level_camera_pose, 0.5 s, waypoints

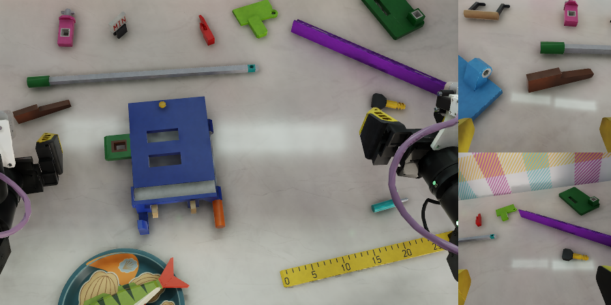R 265 664 352, -20 38 90, 97 19 14, 93. L -301 808 369, -10 48 87, 99 -2 13, 93. Camera 859, 4 91 41, 100 -4 0
R566666338480538590597519514093 L425702342490548587599498513093

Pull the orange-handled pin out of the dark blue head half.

R555671334472555578595527515034
